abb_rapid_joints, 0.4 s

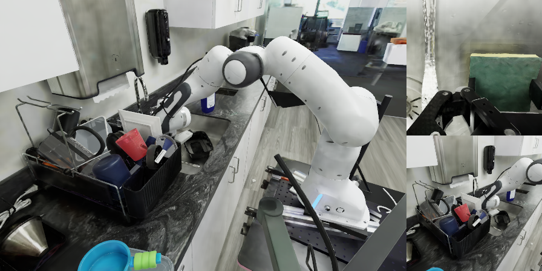R joints -3 60 1 -85 15 137 -23, 667 7 29, -9 19 -98, -12 97 20, 65. Camera 94 670 741, 42 -74 -53, -87 -49 0
MoveAbsJ [-2.8,59.6,0.5,-84.8,15.3,137.2,-23.4], vmax, fine, tool0;
g_MoveTo 64.9;

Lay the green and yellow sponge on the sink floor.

MoveAbsJ [-3.8,60.7,1.6,-84.1,16.2,137.9,-24.1], vmax, fine, tool0;
g_MoveTo 25.6;
